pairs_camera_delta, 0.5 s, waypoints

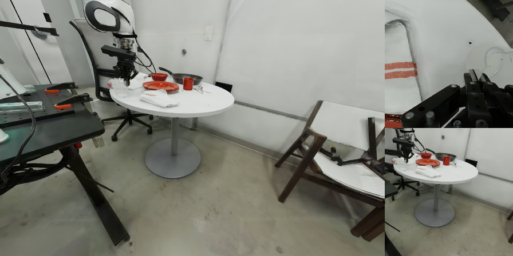R -369 -248 690, -22 83 51, -97 -18 -14, 3. Camera 257, 11 -85 -52

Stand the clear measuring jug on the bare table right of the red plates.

position x=+33 y=-64 z=-36 rotation rx=-0.2 ry=+0.1 rz=-0.1 grip=-3
